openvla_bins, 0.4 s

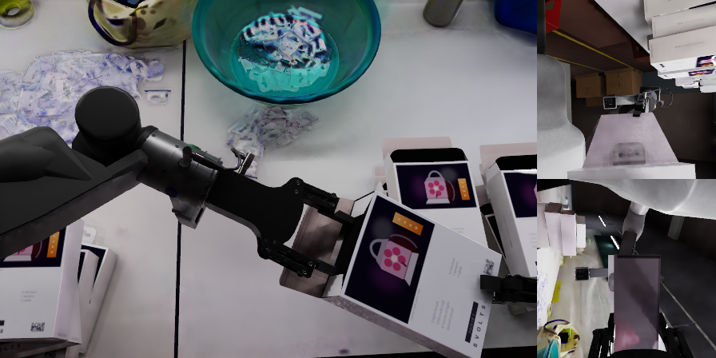R 229 117 524, -95 -21 -24, 29 -26 -92, 48. L 66 66 502, 90 42 5, 38 -86 34, 51. Camera 803, 1 -39 -92

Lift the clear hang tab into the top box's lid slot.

128 128 128 128 128 128 20 126 121 116 128 128 128 166
